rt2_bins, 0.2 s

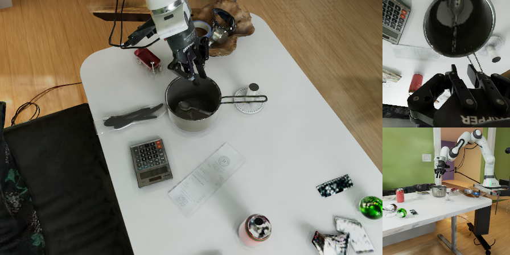R 656 156 211, 27 36 -89, -79 61 0, 29. Camera 1125 140 823, -46 0 -89, -2 100 1

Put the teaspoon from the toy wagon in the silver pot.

1 128 128 128 128 128 128 175
